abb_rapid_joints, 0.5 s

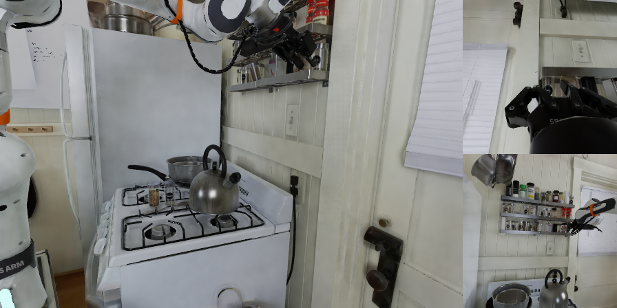R joints 19 1 -36 -100 5 154 -6, 722 -210 524, 78 -20 -60, 25 97 -1, 51. Camera 67 -654 390, 63 75 -18, 77 -64 2
MoveAbsJ [18.8,1.3,-35.7,-99.8,4.8,154.5,-5.9], vmax, fine, tool0;
g_MoveTo 50.7;

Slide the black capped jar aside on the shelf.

MoveAbsJ [18.5,4.2,-35.9,-97.5,5.2,155.6,-4.2], vmax, fine, tool0;
g_MoveTo 51.1;
